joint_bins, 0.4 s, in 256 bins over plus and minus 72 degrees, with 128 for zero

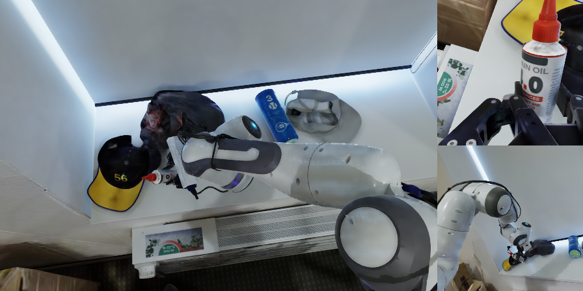R joints -37 50 56 -123 11 155 60, 531 297 92, -9 70 -71, 92 33 20, 40. Camera 178 139 985, 45 0 -89, -1 -100 -1

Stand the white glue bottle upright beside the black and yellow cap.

114 150 129 140 139 110 123 2
